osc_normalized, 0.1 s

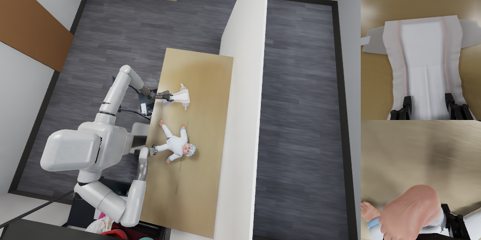R 252 -27 143, -1 0 -100, -27 96 0, 53. L 308 550 15, 79 26 -56, 30 -95 -1, 49. Camera 474 131 1166, -3 15 -99, 99 16 0

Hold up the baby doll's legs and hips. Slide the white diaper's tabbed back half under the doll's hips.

[0.009, 0.006, 0.019, -0.001, -0.006, 0.003, 0.18, 0.000, 0.000, 0.000, 0.000, 0.000, 0.000, 0.00]
